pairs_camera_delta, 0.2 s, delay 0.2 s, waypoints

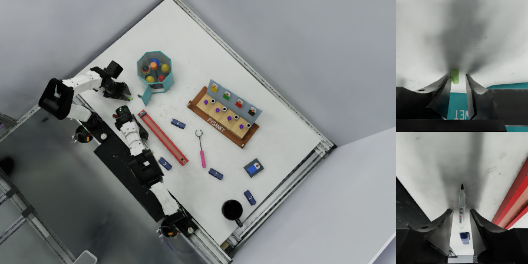R -272 40 1500, 0 22 98, 77 -63 14, 28. L -358 -177 1552, 13 26 96, 21 -95 22, 27. Camera 1487, 0 -22 -98

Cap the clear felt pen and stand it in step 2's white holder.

R: position x=+0 y=-2 z=+0 rotation rx=+0.3 ry=-0.1 rz=+0.4 grip=-1 | L: position x=+0 y=+0 z=+0 rotation rx=+0.3 ry=+0.4 rz=-0.1 grip=-1
